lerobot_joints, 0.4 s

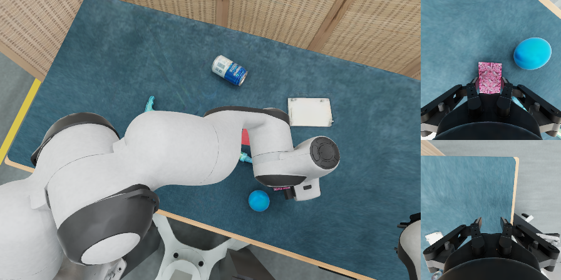R joints -20 -20 -23 -152 -10 133 12, 294 -521 202, -1 0 -100, -100 2 1, 48. L joints -20 42 -33 -106 31 136 38, 396 -234 32, -4 2 -100, -46 89 4, 54. Camera 244 -45 905, 23 6 -97, 27 -96 0
{"right_j1.pos": -20.2, "right_j2.pos": -19.5, "right_j3.pos": -23.0, "right_j4.pos": -152.1, "right_j5.pos": -10.5, "right_j6.pos": 133.3, "right_j7.pos": 11.6, "right_grip.pos": 56, "left_j1.pos": -19.7, "left_j2.pos": 42.0, "left_j3.pos": -32.9, "left_j4.pos": -105.9, "left_j5.pos": 30.6, "left_j6.pos": 136.0, "left_j7.pos": 38.2, "left_grip.pos": 63}

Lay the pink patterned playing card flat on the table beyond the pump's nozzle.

{"right_j1.pos": -20.2, "right_j2.pos": -19.5, "right_j3.pos": -23.0, "right_j4.pos": -152.1, "right_j5.pos": -10.5, "right_j6.pos": 133.3, "right_j7.pos": 11.6, "right_grip.pos": 57, "left_j1.pos": -21.8, "left_j2.pos": 42.8, "left_j3.pos": -30.9, "left_j4.pos": -105.3, "left_j5.pos": 32.8, "left_j6.pos": 138.7, "left_j7.pos": 35.3, "left_grip.pos": 63}
